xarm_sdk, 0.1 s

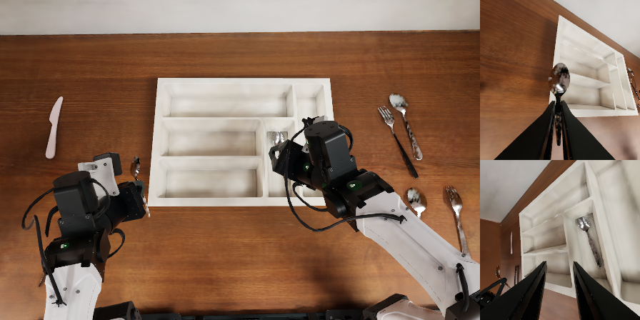R 337 -64 134, 56 42 -71, -14 -80 -58, 39. L 279 233 120, 67 -27 -69, 6 -91 41, 10. Camera 30 35 886, 37 -2 -93, -2 -100 1
right.set_servo_cartesian([337.4, -63.7, 133.8, -140.7, -22.7, -27.5])
right.set_gripper_position(352)
left.set_servo_cartesian([278.5, 232.7, 119.8, 149.0, -36.4, 23.1])
left.set_gripper_position(95)

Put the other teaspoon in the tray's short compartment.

right.set_servo_cartesian([308.9, -44.2, 141.3, -117.8, -7.9, -30.8])
right.set_gripper_position(476)
left.set_servo_cartesian([285.9, 165.3, 140.1, 121.0, -25.1, 36.2])
left.set_gripper_position(0)
